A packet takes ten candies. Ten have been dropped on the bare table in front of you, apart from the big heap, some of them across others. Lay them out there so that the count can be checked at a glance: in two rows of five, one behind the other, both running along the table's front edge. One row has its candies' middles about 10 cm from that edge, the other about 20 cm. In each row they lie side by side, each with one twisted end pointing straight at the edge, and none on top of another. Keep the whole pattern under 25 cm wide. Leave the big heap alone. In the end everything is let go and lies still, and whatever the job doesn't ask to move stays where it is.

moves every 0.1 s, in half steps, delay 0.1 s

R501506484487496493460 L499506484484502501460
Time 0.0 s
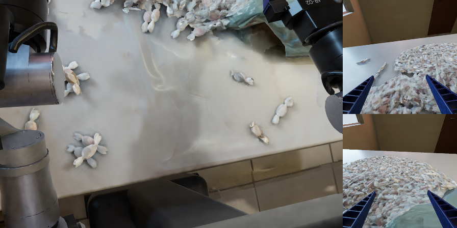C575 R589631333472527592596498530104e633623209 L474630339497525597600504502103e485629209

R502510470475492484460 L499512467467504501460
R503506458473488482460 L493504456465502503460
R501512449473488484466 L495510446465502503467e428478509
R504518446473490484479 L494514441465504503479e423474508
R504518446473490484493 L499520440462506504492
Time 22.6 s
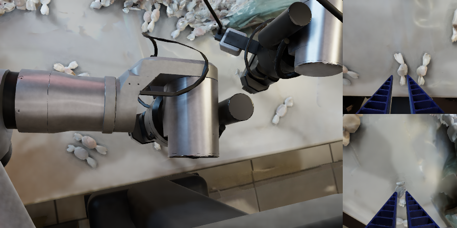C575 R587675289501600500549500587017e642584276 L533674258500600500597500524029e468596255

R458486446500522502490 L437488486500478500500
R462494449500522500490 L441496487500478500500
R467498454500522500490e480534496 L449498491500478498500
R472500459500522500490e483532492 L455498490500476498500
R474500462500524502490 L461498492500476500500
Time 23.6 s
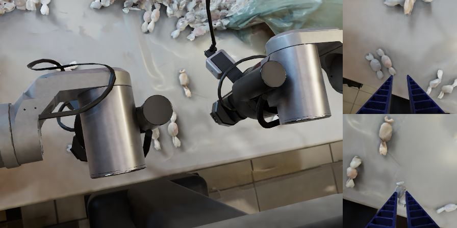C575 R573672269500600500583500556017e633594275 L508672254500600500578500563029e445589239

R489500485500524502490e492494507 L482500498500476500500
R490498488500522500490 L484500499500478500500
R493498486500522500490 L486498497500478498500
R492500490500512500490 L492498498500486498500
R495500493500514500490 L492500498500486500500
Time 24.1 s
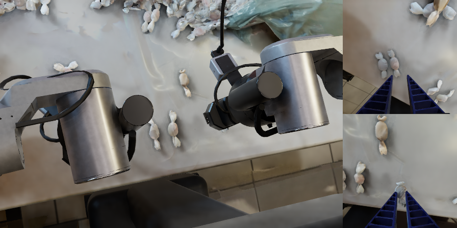C575 R570672265500600500593500537017e632595276 L504672253500600500563500578029e442587234

R493500492500522500490e497494505 L492500498500480500500
R492498490500524500490e496492507 L490500498500478500500
R493498492500524500490 L490498500502476500500
R495498495500512500490 L494498501502486500500e495506485
R498500498 Le498508489
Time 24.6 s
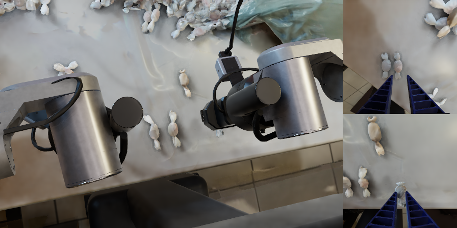C575 R569672263500600500598500518017e631596276 L501672253499600500547500588029e440587231

hold
hold
hold
R500520500 L502522498
R500542502 L505544497500502498500
R502544498 L502546492
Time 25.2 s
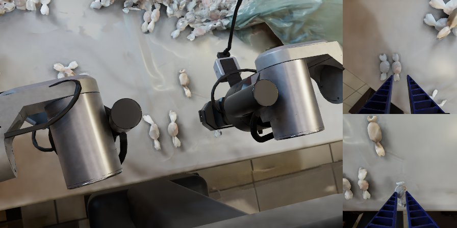C575 R568675263500600500598500518017e630597275 L502675253500600501547499588029e440589230

R502534498 L497538495
R500522500 L498524498
R502512500 L498514498
R500504500500500500514 L500506500498500500477
R500502500500500500513 L498504500498500502477
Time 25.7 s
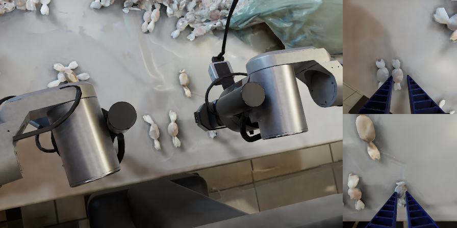C575 R569681263500600500598500518019e630599273 L502681252500600500548499588023e442593228

R500502500500502500508 L500502500500500500490
L498500500500500500492
L498500500500500500492
L498502500500500500492
R500478502 L498480500
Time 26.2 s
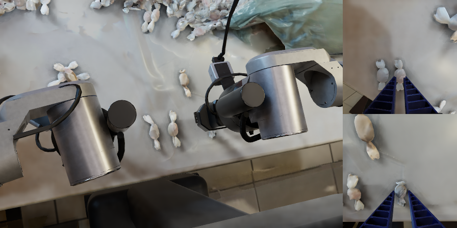C575 R569682263500600500598500518029e631599273 L502682252500600500548500588016e442593229

R500456502 L500456500
R517454508502508500508 L519452516502508500490
R535464508502516500508 L535462528502518500490
R552478507500518500500 L549476539500520498490
R558488508498518500500 L553488546502518500490e547524549
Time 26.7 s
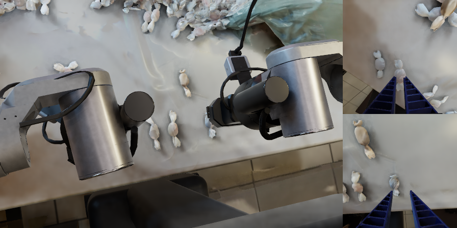C575 R574673264500600501600500510036e636595274 L506673255500600499555501584016e444591235

R540496505498512500500 L536494534502510500490e534520532
R540498505500512500500 L536496532500510498490
R552498507500516502500 L546498541500516500490
R541500507500512500500 L536498532502512500490
R544500505500512500500 L534500530500512502490
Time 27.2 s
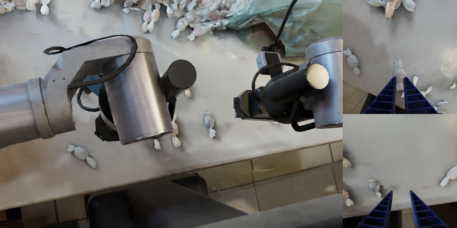C575 R586672266500600500600500497036e649588268 L518672264501600500565500576016e455595245

R556498508500516500500 L545500536500518502490
R562498507500520498500 L550498542502520500490
R554498507500520500500 L539500535500518500490
R548500506498520500500 L534500530500518500490
R543500507498520500500 L533500528500518500490
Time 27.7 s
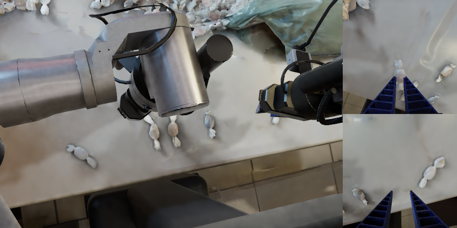C575 R599672269500600500598500481036e659580261 L529672273500600500577500564016e466596254

R540500506500520500500 L531500525500518500490e535484528
R538500506500520500500 L527500524500518500490e533482528
R532500503500520500500 L522500521500520502490
R528500504500522498500 L519500516500520500490
R522498503500520500500 L515498514500518500490
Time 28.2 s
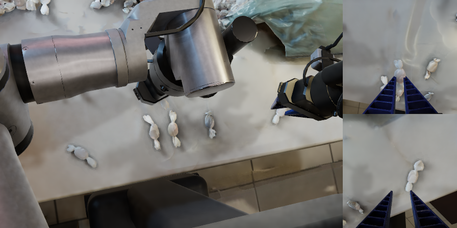C575 R608672270500600500593500463036e665573256 L537672279500600500588500548016e475593260

R520498502500520500500 L514500513500518500490
R520500502498520500500 L514500511500520500490
R516500501498518500500 L512500511500518500490
R512500503500512498500 L509498508500510500490
R510500500500512500500 L507500506500512500490
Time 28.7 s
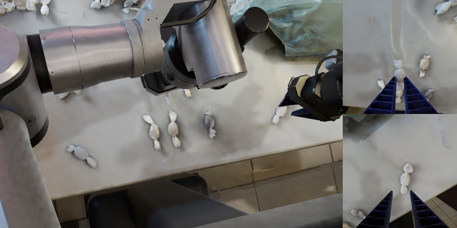C575 R613672271500600500586500448036e667569253 L540672282500600500594500533016e479592262

R512498503500518500500 L509500506500518500490
R514498503500520500500 L510500508500518500490
R512500503500520500500 L510498508500518500490
R510500500500512500500 L505498505500510500490
R504500499 L502500502
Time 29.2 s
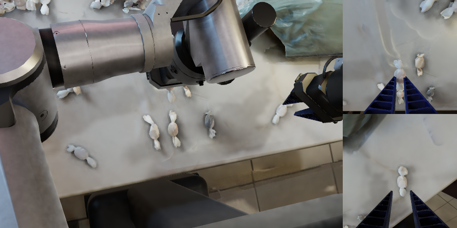C575 R615672272500600500577500436036e668568251 L542672283500600500598500518016e482591263

hold
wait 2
R498522498 L500522498
R498544498 L500544498
R499544494 L497544495
R503534497 L498534498
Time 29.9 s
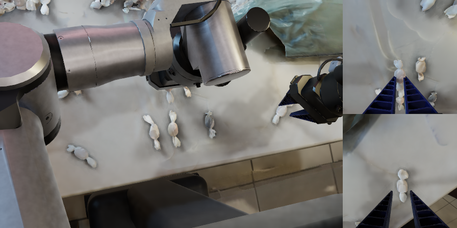C575 R615678271499600501577501436036e668571251 L542677283500600500598500518016e483593263

R502522498 L500522500
R502514500 L498514498
R500506500498502500470 L500506500500500500514
R500502498498502500470 L500502500500500500514
R498502502500500500484 L500500500500500500510
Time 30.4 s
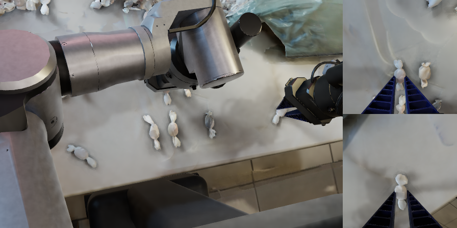C575 R616682271500600500576500435020e667574251 L542681283500600500598500518023e484595262

R500502502500500500490
R500500502500500500490
R500500502500500500490
R500502500
R498480500 L500478500
R498456502 L500456500
R477452511502492500490 L483454504502496500500
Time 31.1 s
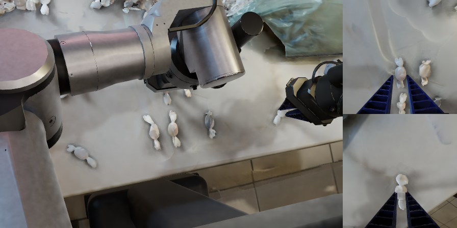C575 R615679271500600499576499435018e667574252 L542679283500600499598500518028e482594262

R455462517502482500490 L464464505502490500500
R437476519500480500490 L448478505500490500500
R432488522500484500490 L444488504500492498500
R447494519502488500490 L454494502500492500500e459504481
R449498518500488500490 L457496501498492500500e463506480
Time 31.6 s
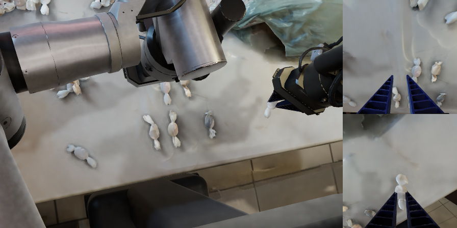C575 R603672275500600500584500446018e661578259 L530672284499600500597501526028e472590261

R440500522500486500490e456548532 L448498503498492498500
R449498520500488500490e462540525 L454500504500492500500
R449498520502486500490 L453500502500492500500
R440498522502482500490 L440498503500490498500
R440498520500480500490 L438500505500488500500
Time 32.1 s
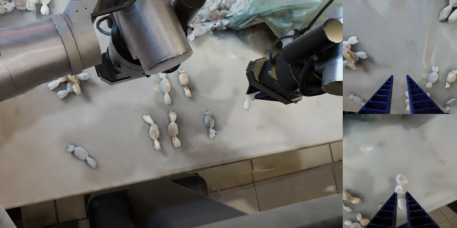C575 R588672279500600500590500457018e651587267 L517672286499600500594500533028e463589256

R451500520500480500490 L450500504500488498500
R455500517500482500490 L456498503500488498500
R460498514500482498490 L459498501500488500500
R465498513500480498490 L465498501500490500500
R467500511500480500490 L467500501498488500500
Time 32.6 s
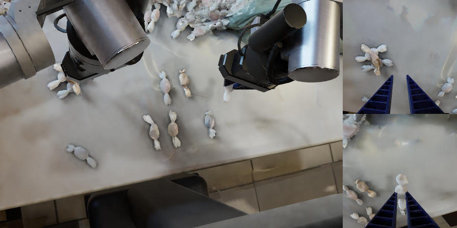C575 R576672284500600500597500475018e639591274 L504672287499600500590500543028e454587250

R474500509500482500490 L473500502498488498500e485506483
R478500508500482500490 L474500505500488498500e487506483
R480498506500480500490 L477500501500488500500
R482498506498480498490 L479500502500486500500
R484500507498482498490 L481500502500488500500
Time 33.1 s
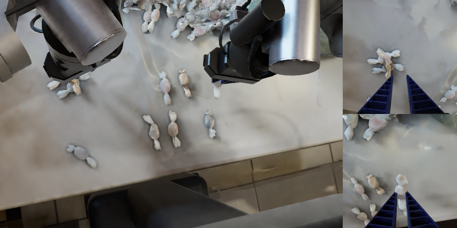C575 R569672286500600500600500493018e632592278 L497672287500600500585500552028e450587246

R487500505500482500490 L483500502500488500500
R493500503500488500490 L491498502500492500500
R491498502500488500490 L492498500500492500500
R489498502500484500490 L490500500500488500500
R489500504500482500490 L490500500500488500500
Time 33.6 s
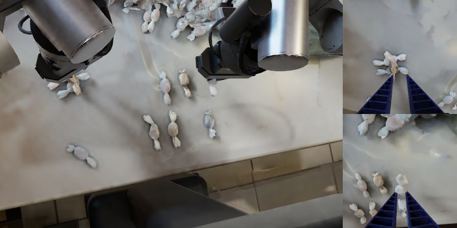C575 R566672287500600500600500508018e627591280 L493672287500600500580500560028e448586245

R489500504500480500490 L489500502500488500500
R493498503500488500490 L493498503500494498500
hold
hold
hold
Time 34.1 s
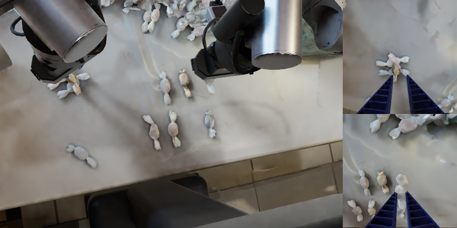C575 R564672288500600500598500518018e625591281 L492672288500600500577500564028e447586243

hold
R500522498 L495518493500494500500
R500544498 L490534488500490500500
R503546497 L490536488498494502500
R502534498 L497528495
R502522498 L502518500
R502514498 L500510498
